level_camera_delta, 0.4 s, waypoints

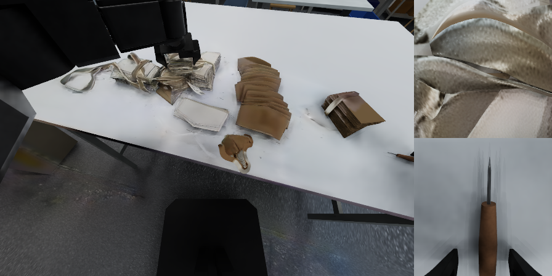R 582 342 122, -1 100 1, 36 -1 93, 41. L -102 288 490, -7 94 35, 98 1 17, 100. Base. Camera 354, 0 87 50, 100 0 0

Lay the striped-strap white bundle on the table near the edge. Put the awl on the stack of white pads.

R499505504500500500495 L501501500500500500497 B500500496
